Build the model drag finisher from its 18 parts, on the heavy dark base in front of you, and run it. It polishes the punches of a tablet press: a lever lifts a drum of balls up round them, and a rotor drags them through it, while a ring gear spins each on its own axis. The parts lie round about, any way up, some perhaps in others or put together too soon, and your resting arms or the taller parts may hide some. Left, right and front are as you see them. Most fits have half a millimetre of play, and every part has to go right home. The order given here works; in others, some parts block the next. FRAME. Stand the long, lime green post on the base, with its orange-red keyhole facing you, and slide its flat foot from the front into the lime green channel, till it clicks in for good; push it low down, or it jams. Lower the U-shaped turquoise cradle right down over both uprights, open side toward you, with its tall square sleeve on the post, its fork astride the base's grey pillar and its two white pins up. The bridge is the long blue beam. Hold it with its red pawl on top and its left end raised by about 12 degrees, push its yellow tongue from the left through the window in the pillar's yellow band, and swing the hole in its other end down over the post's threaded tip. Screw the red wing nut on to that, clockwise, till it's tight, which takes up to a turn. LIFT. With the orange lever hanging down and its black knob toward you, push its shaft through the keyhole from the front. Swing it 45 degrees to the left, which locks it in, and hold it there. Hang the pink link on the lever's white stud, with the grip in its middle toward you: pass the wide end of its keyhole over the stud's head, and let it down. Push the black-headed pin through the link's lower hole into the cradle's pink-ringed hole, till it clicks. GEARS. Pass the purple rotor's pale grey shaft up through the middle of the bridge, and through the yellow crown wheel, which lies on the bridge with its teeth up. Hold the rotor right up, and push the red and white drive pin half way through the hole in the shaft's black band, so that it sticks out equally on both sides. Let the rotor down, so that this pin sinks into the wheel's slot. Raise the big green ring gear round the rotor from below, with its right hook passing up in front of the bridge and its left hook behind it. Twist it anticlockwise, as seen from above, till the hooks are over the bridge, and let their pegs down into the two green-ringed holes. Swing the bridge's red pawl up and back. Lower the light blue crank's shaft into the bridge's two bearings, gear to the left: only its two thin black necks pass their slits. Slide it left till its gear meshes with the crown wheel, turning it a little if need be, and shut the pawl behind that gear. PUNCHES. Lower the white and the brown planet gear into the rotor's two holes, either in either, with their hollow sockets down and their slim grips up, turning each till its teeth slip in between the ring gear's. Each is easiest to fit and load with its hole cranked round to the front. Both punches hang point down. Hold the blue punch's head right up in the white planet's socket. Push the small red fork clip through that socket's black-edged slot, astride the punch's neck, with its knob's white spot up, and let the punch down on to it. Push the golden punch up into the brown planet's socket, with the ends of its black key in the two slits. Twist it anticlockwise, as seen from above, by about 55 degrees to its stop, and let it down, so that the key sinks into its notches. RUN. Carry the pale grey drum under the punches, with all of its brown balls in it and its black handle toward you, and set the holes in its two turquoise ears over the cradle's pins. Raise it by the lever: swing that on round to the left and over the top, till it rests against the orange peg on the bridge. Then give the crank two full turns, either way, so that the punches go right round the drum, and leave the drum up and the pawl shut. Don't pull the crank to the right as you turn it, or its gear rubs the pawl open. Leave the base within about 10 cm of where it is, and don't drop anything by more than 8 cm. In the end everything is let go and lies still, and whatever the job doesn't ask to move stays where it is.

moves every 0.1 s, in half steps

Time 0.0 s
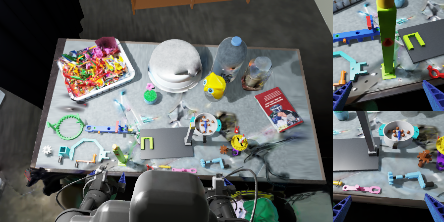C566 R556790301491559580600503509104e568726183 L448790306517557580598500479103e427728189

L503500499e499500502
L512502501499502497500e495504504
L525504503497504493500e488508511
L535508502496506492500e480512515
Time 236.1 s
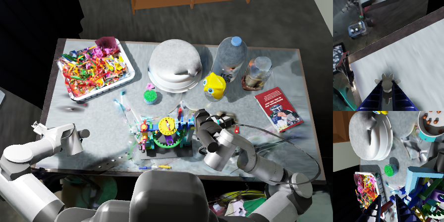C566 R534746355485570570518572433020e604715278 L369802339438576520545514588014e392698287

R490476522528480495494 L534490507492536487490
R488482521527478492500 L534490507494536488490
R487488518527478492494 L535490505494534488490
R489492516526478494500 L535490505495534487490
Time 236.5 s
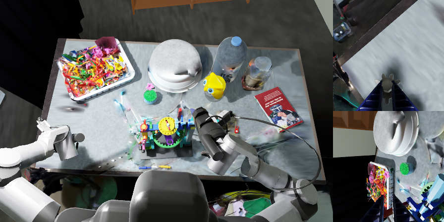C566 R531742359476554581530583453013e608715272 L376800340452582530567513573014e388691282

R488498514525476493495 L537490506496536488490
R491502516523476492500 L537490503496536488490
R493504514523478492500e509512470 L539490503497536486490
R493504514523478492500e508512471 L538490502497534486490
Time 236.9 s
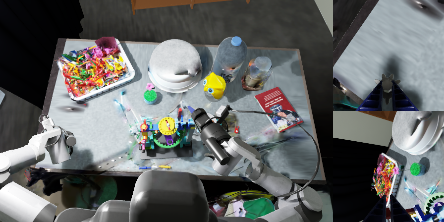C566 R528741363463540584542588476008e611716267 L384798341469587539585507552014e384686277

R491504513523476492500 L542490500497534486490
R494504513522476489500 L545490502499534487490
R495506511521476488492 L546490500502534487490
R494504513521476488492 L550492498502534487490
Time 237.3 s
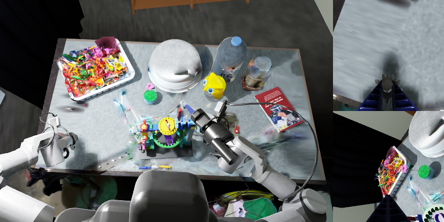C566 R526740365450530582551586500000e613714265 L393796342488589545596498529014e382682273

R494502513520474485500 L551492496502534487490
R492502512520474485500 L557492498503534485490
R494500513517474485500 L559492495505532486490
R493502510516472484500 L562494494506532487490e493504485
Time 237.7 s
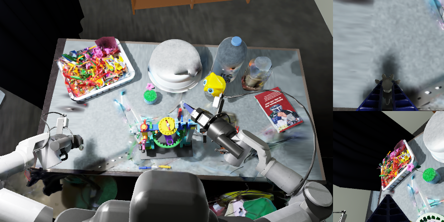C566 R523740367437524574557579523000e614706269 L405794341509588548599488504014e382680271

R495500511517472483500 L569494492509534487490e494508488
R495502511514472483500 L572494491512532486490
R499502509508484488500 L545498492506520492490
R500500507508486488500 L544498489506518495490
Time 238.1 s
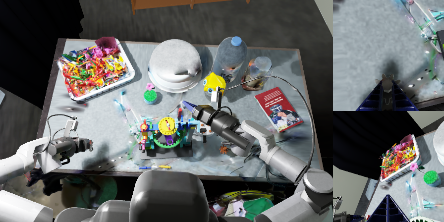C566 R522740368428524565559571539000e612694276 L417793340524583550597482483014e381681269

R494500501509480487500 L562496492512524494490
R500498507508484488500 L560498488507520493490
R499500504508484488500 L556496485507516493490
R496502502509482487500 L567492483513520495490
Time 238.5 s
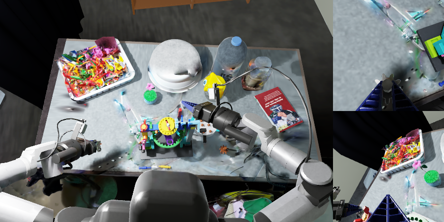C566 R521740368422527556558563551000e610688280 L428792338534578552593481468014e380684268

R495500504509482487500 L572492480512520494490
R496500502506482487500 L569492477512518496490
R496500502505482486500 L569490477514516497490
R496498502506482487500 L575488472514516497490
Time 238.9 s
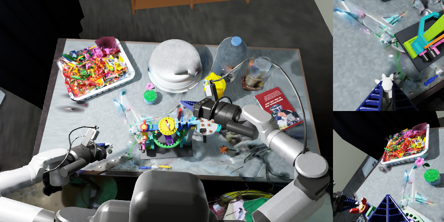C566 R519740368417532546556555562000e606684285 L442790334543572555587484454014e379690264

R498498503504490491500 L550492481509512497490
R499500502504490491500 L550490481509510497490
R497502498504484488500 L559488478513510502490
R496500499504484488500 L571486471513512499490
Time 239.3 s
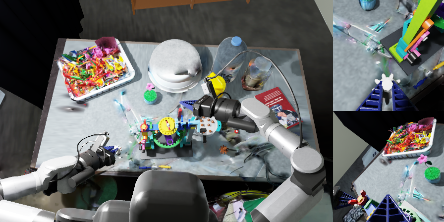C566 R519740367416537539553549569000e603681288 L453787330547567557583489445014e378696262

R498498503504488491500 L551490479510510500490
R498502499503490492500 L540492484509506501490
R499504497502492494500 L539490486509506501490
R498502499502492494500 L539490483507506500490
